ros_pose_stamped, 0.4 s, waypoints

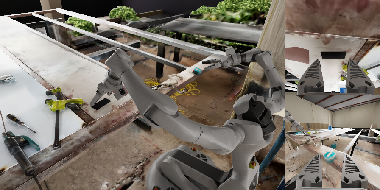R 425 -414 60, 78 55 -30, 58 -81 0, 98. L 647 354 35, 57 7 -82, -11 99 0, 118. Camera -136 821 641, 58 -60 -55, -72 -70 0
right_pose: {position: {x: 0.4247, y: -0.4140, z: 0.0605}, orientation: {x: -0.768, y: -0.246, z: -0.563, w: 0.179}}
right_gripper: {position: 0.0980}
left_pose: {position: {x: 0.6472, y: 0.3544, z: 0.0346}, orientation: {x: -0.054, y: 0.952, z: 0.018, w: 0.301}}
left_gripper: {position: 0.1183}

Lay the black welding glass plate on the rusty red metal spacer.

right_pose: {position: {x: 0.4246, y: -0.4140, z: 0.0604}, orientation: {x: -0.768, y: -0.246, z: -0.563, w: 0.179}}
right_gripper: {position: 0.0999}
left_pose: {position: {x: 0.6509, y: 0.3530, z: 0.0204}, orientation: {x: -0.055, y: 0.952, z: 0.017, w: 0.300}}
left_gripper: {position: 0.1200}
